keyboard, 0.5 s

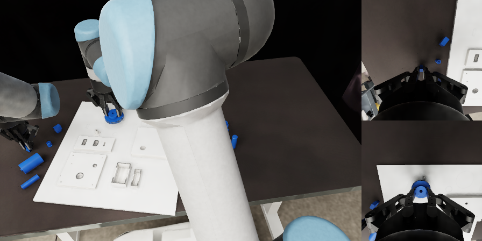R -236 659 653, 0 100 0, 99 0 -12, 31. L -482 675 537, 0 100 0, 99 0 -10, 9. Camera 708, -2 74 68, 100 2 0

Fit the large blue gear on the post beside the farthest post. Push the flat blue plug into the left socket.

R> f5 x31 L> x9
